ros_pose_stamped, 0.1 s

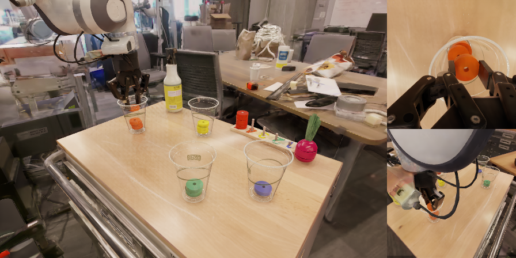R 562 261 93, 0 0 -100, 100 -4 0, 36. Camera 216 -332 355, 64 61 -47, 68 -73 -2
pose: {position: {x: 0.5619, y: 0.2615, z: 0.0935}, orientation: {x: 0.720, y: 0.694, z: -0.001, w: 0.003}}
gripper: {position: 0.0359}

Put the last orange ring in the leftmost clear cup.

pose: {position: {x: 0.5619, y: 0.2614, z: 0.0871}, orientation: {x: 0.720, y: 0.694, z: 0.000, w: 0.002}}
gripper: {position: 0.0255}
